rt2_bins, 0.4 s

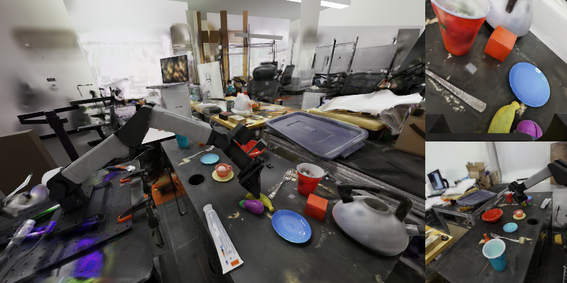R 555 -259 29, 34 -71 -61, -70 -63 35, 45. Camera 267 -546 419, 39 82 -42, 88 -47 -9

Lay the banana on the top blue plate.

0 128 128 128 127 128 128 188
